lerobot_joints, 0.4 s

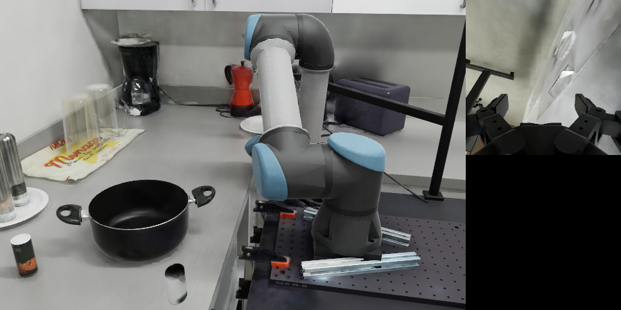R joints -257 -31 114 -166 -127 -93, 97 -482 -127, -61 -5 -79, 27 -95 -15, 85. Camera 98 818 622, 18 -90 -40, -98 -19 0
{"j1.pos": -256.6, "j2.pos": -31.3, "j3.pos": 113.9, "j4.pos": -166.0, "j5.pos": -127.4, "j6.pos": -93.3, "grip.pos": 100}

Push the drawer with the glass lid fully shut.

{"j1.pos": -256.3, "j2.pos": -30.7, "j3.pos": 113.5, "j4.pos": -167.3, "j5.pos": -127.3, "j6.pos": -92.3, "grip.pos": 100}
